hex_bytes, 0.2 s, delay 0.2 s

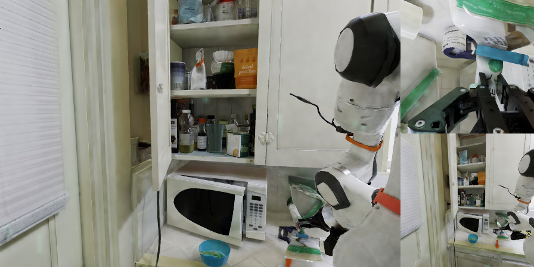R 391 424 770, -15 60 78, -98 0 -18, 16. Camera 568, 0 11 99, 100 -1 0

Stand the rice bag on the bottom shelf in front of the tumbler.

7FB7FC800800800800FFF
